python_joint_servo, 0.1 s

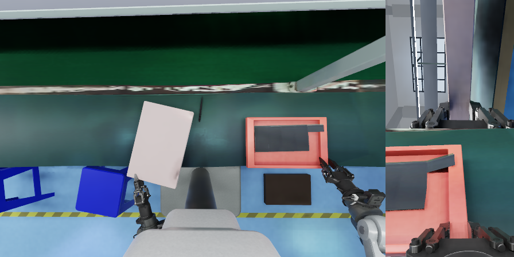R joints -138 57 71 113 45 -20 -15, 184 -508 49, 57 0 -82, -1 -100 0, 28. L joints 115 -70 -5 -85 51 26 -76, 121 263 58, 97 23 -1, 0 -5 -100, 30. Camera 296 0 849, 2 4 -100, -1 -100 -4
right.servo_j([-2.416, 0.993, 1.234, 1.972, 0.777, -0.351, -0.270])
right.gripper.move(0.028)
left.servo_j([2.015, -1.215, -0.088, -1.491, 0.884, 0.462, -1.327])
left.gripper.move(0.030)

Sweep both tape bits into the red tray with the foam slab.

right.servo_j([-2.392, 0.978, 1.220, 1.962, 0.779, -0.355, -0.261])
right.gripper.move(0.000)
left.servo_j([1.990, -1.289, -0.136, -1.435, 0.919, 0.458, -1.327])
left.gripper.move(0.000)
